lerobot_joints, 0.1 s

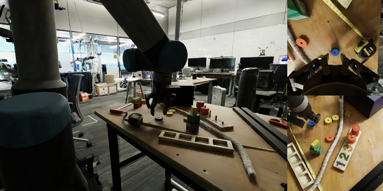R joints -189 -87 133 -142 -74 109, 443 131 39, 14 26 -96, -89 46 0, 45. Camera -1 -319 250, 61 76 -21, 78 -63 -2
{"j1.pos": -189.4, "j2.pos": -86.8, "j3.pos": 133.4, "j4.pos": -142.2, "j5.pos": -74.1, "j6.pos": 108.9, "grip.pos": 53}

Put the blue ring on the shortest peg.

{"j1.pos": -189.5, "j2.pos": -85.1, "j3.pos": 134.2, "j4.pos": -144.5, "j5.pos": -74.1, "j6.pos": 108.8, "grip.pos": 53}
